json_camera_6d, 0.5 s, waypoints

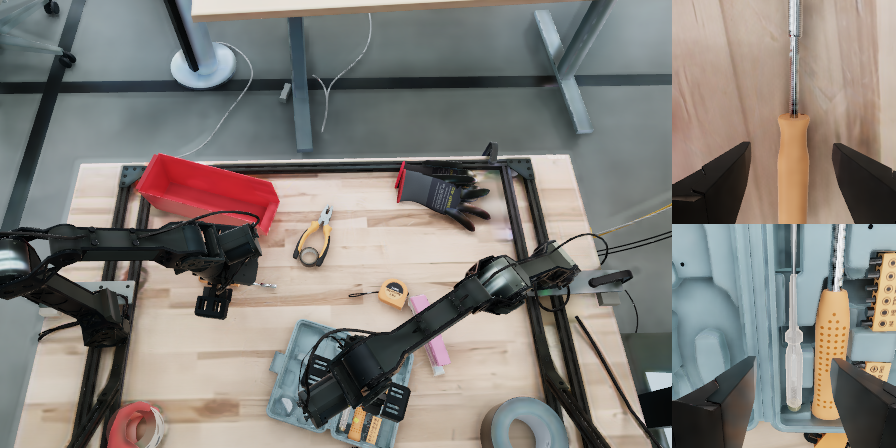R 28 323 943, -8 48 87, 94 31 -9, 37. L -227 115 1066, 9 30 95, -12 95 -29, 47. Camera 1052, 1 -45 -89
{"right": {"position": [0.028, 0.323, 0.943], "rotation": [0.318, -0.819, 0.478, 0.945, 0.314, -0.091], "gripper": 0.037}, "left": {"position": [-0.227, 0.115, 1.066], "rotation": [0.989, 0.090, -0.121, -0.122, 0.948, -0.293], "gripper": 0.047}}

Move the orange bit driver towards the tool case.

{"right": {"position": [0.028, 0.323, 0.943], "rotation": [0.318, -0.819, 0.478, 0.945, 0.314, -0.091], "gripper": 0.037}, "left": {"position": [-0.227, 0.124, 1.089], "rotation": [0.989, 0.088, -0.120, -0.120, 0.948, -0.293], "gripper": 0.029}}
